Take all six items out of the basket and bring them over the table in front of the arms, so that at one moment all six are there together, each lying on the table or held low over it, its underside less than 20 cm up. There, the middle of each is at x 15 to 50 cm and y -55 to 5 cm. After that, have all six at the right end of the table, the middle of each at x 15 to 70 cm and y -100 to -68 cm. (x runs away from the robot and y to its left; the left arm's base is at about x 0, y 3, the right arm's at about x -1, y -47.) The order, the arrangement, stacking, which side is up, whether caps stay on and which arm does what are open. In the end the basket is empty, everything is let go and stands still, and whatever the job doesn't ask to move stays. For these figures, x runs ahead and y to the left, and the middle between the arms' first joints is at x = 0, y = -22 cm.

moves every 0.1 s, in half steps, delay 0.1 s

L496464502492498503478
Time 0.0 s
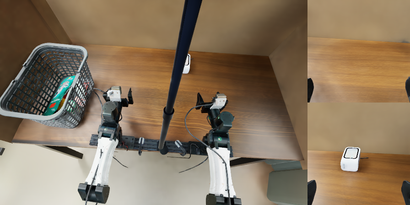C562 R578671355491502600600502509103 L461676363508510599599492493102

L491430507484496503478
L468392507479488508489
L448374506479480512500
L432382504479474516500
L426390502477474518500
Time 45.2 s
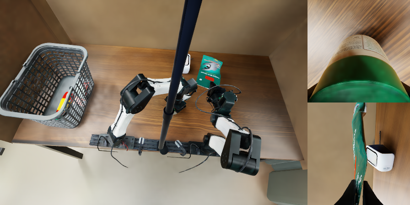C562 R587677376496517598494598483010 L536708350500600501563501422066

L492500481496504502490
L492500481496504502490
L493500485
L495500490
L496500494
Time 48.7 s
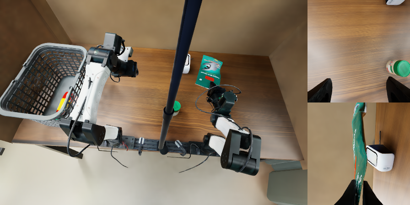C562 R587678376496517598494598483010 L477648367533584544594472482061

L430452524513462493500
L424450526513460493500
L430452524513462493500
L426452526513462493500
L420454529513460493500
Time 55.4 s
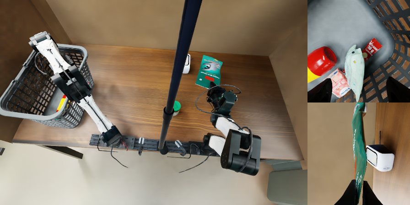C562 R587678376496517598494598483010 L386677385496599510575497566061

L519554482479510488500
L519550484481508488500
L519542484483506489500
L519538486485506491500
L519534486485504491500
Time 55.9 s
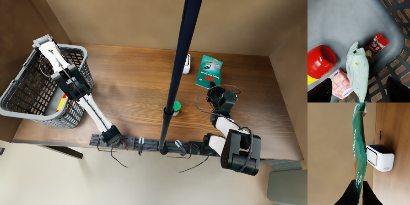C562 R587678376496517598494598483010 L386684384500600503577498564061

L521536486485504489500
L519538486485504489500
L517532489487504491500
L517522489489504493500
L517516489491504493500
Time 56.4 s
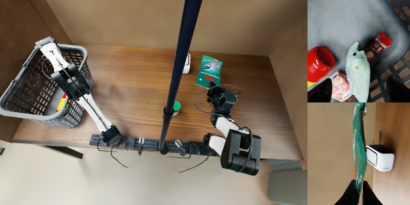C562 R587678376496517598494598483010 L386687384502600499578499563061

L517514489492504495500
L517514489492504495500
L517514489492502495500
L515512491494502495500
L509508493496502496500
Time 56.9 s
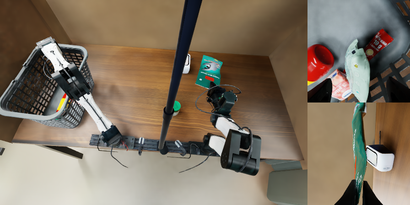C562 R587678376496517598494598483010 L388689383503600497578499562061

L506504496
L502502498
hold
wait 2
L511526491498496498500
L519546482496492496500
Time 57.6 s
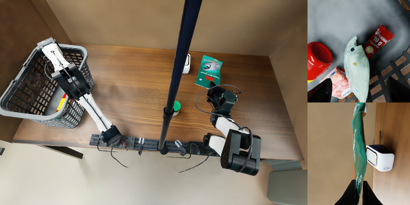C562 R587678376496517598494598483010 L389690382505600495579499562061

L517538483496492496500
L507514493504492502500
L498506504509492507500
L498506504508494505500
L496494506509494507500
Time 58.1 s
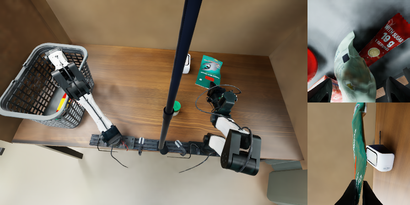C562 R587678376496517598494598483010 L393703378510599488578499563061

L495488508511494507500
L493488509511494507500
L493486511511494507500
L493480511509494507500
L491476513509494507500
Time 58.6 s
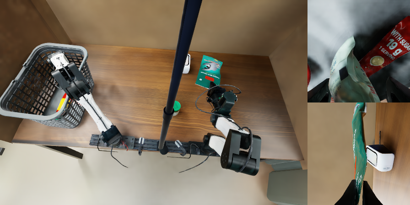C562 R587678376496517598494598483010 L393707378510599488578499563061

L489478515509494507500
L485474517509496507460
L484470521509496507460
L484470521510496505461
L490474521510496503473
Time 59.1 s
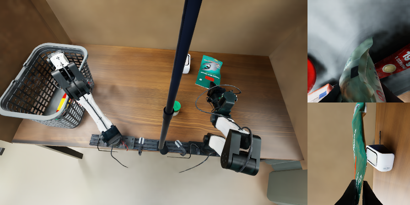C562 R587678376496517598494598483010 L391707378508599488578501563027

L493480519510496503475
L493482519510496503476
L493482519510496501477
L493482517508496501477
L493482517508496503490
L497488510506496502490
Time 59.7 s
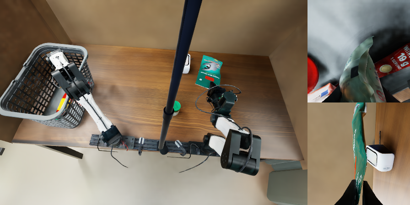C562 R587678376496517598494598483010 L390705380507599491577501563024

L498492504
L498492502
L498492502
L496494502
L498494500
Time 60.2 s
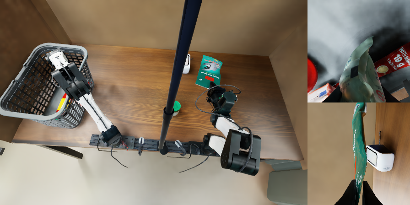C562 R587678376496517598494598483010 L391705380507599492577500564024

L498494500
L498494500
L498494500
L498496500
hold
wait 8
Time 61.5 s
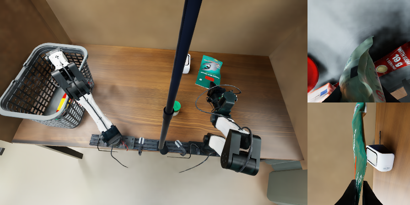C562 R587678376496517598494598483010 L390704381507599493577500564024

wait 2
L496464504502500502490
L491428511504500506490
L478386524519500516490
L471364532530498526490
L476352524534498529490
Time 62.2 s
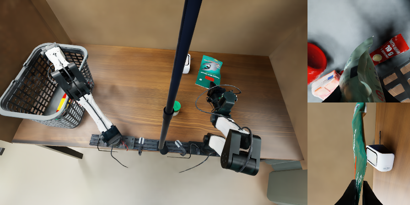C562 R587678376496517598494598483010 L389690382502600498577499564024

L476350522539498533490
L477354518539498533490
L477356518539496531490
L476358520539496533490
L478358520539496533490
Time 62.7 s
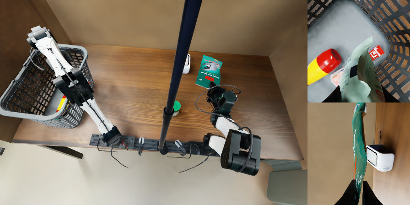C562 R587678376496517598494598483010 L387662384483596522576499565024

L487356515539496533490
L497354510541498533490
L518358499538498529490
L539362491538500525490
L555392487530502518490
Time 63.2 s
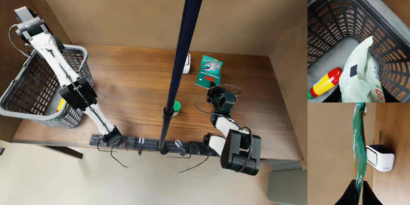C562 R587678376496517598494598483010 L387634384465582545576497565024

L563420487523504512490
L563450485514504505490
L540482495506502502490
L542500495502504496490
L553512490497506492490
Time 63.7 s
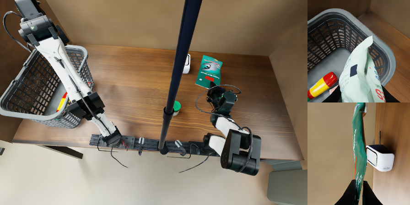C562 R587678376496517598494598483010 L401617379460570559578492562024

L569510482497508492490
L553504486500504496490
L553508486500506494490
L559522487495508490490
L571530486491510489490
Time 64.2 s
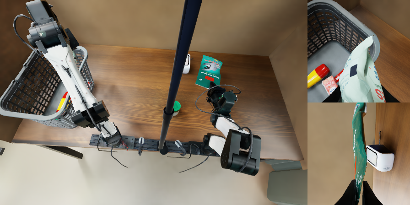C562 R587678376496517598494598483010 L416617373467571562582488556024

L552524492493508493490
L550528492491508491490
L555538491489510491490
L568546493487514489490
L550536496489510491490
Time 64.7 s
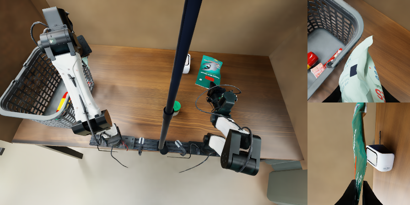C562 R587678376496517598494598483010 L429620369477575562586485549024

L548538494487510491490
L554548498485512489490
L566558495483516489490
L548544498487512491490
L548546498485512491490
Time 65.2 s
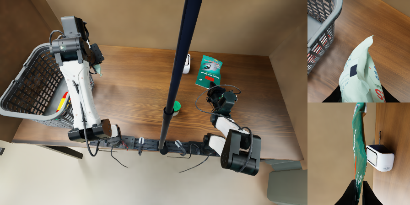C562 R587678376496517598494598483009 L441627365488580559590483541024

L554554500483514491490
L566564499479518492490
L548552502483514493490
L548552502483512493490
L554558502481516493490
